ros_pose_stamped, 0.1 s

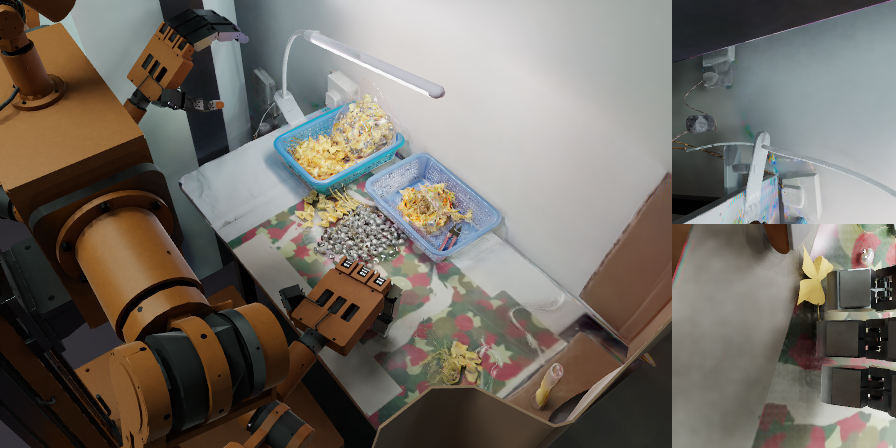R 321 -199 17, -6 7 -100, -84 53 8, 38, tips -132 -55 130, -138 -96 121, -115 -126 126, -94 -152 114. L 406 434 164, 57 2 -82, 54 75 39, 121, tips -131 38 143, -217 178 106, -192 209 104, -161 232 94. Camera -44 -709 1049, 37 53 -76, 82 -58 0
right_pose: {position: {x: 0.3212, y: -0.1987, z: 0.0167}, orientation: {x: 0.480, y: -0.876, z: -0.044, w: 0.009}}
right_gripper: {position: 0.0384}
right_thumb: {thumb_x: -0.1321, thumb_y: -0.0550, thumb_z: 0.1295}
right_index: {index_x: -0.1380, index_y: -0.0963, index_z: 0.1206}
right_middle: {middle_x: -0.1154, middle_y: -0.1258, middle_z: 0.1260}
right_ring: {ring_x: -0.0939, ring_y: -0.1521, ring_z: 0.1142}
left_pose: {position: {x: 0.4063, y: 0.4339, z: 0.1643}, orientation: {x: 0.337, y: 0.892, z: 0.116, w: 0.277}}
left_gripper: {position: 0.1210}
left_thumb: {thumb_x: -0.1315, thumb_y: 0.0379, thumb_z: 0.1430}
left_index: {index_x: -0.2169, index_y: 0.1782, index_z: 0.1061}
left_middle: {middle_x: -0.1919, middle_y: 0.2091, middle_z: 0.1043}
left_ring: {ring_x: -0.1611, ring_y: 0.2325, ring_z: 0.0937}

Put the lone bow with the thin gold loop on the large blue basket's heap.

right_pose: {position: {x: 0.3362, y: -0.2040, z: 0.0159}, orientation: {x: 0.510, y: -0.859, z: -0.038, w: 0.012}}
right_gripper: {position: 0.0381}
right_thumb: {thumb_x: -0.1320, thumb_y: -0.0550, thumb_z: 0.1296}
right_index: {index_x: -0.1384, index_y: -0.0975, index_z: 0.1246}
right_middle: {middle_x: -0.1151, middle_y: -0.1256, middle_z: 0.1262}
left_pose: {position: {x: 0.4067, y: 0.4359, z: 0.1630}, orientation: {x: 0.337, y: 0.892, z: 0.116, w: 0.278}}
left_thumb: {thumb_x: -0.1314, thumb_y: 0.0375, thumb_z: 0.1432}
left_index: {index_x: -0.2166, index_y: 0.1780, index_z: 0.1064}
left_middle: {middle_x: -0.1915, middle_y: 0.2088, middle_z: 0.1047}
left_ring: {ring_x: -0.1604, ring_y: 0.2319, ring_z: 0.0944}
